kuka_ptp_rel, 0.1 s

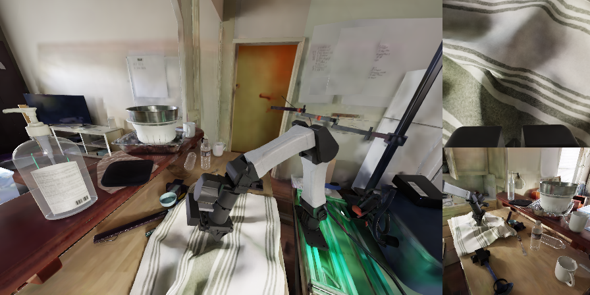R joints 30 108 81 -41 0 0, 345 197 29, 32 18 -93, 49 -87 0, 0. Camera 284 500 473, 20 -91 -37, -97 -23 4

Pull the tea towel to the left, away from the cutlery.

PTP_REL {A1 -0.04, A2 0.09, A3 -0.48, A4 0.58, A5 -0.02, A6 -0.04}
